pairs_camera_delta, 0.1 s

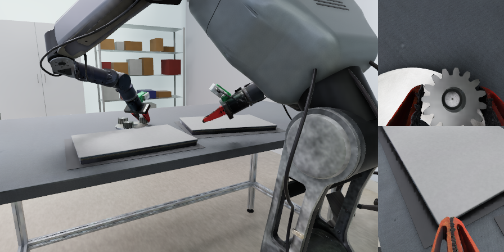R 60 -20 810, -87 47 13, 2 -23 97, 0. L -202 -27 1103, 25 62 75, 92 9 -38, 42. Camera 254, 0 -97 -23

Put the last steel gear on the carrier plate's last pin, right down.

R: position x=+0 y=+0 z=+0 | L: position x=+0 y=+3 z=+1 rotation rx=+0.0 ry=-0.4 rz=+0.3 grip=-14
